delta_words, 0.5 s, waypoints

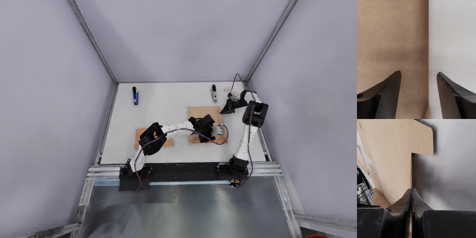R 334 924 573, -79 60 11, 61 79 0, 2. L 189 893 349, 58 81 1, 2 -1 -100, 48. Camera 951, 0 87 49, 100 0 0

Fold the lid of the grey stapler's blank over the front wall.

R right 1 down 5 near 1 tipaway 0 close 2 L left 8 down 4 near 2 tipleft 2
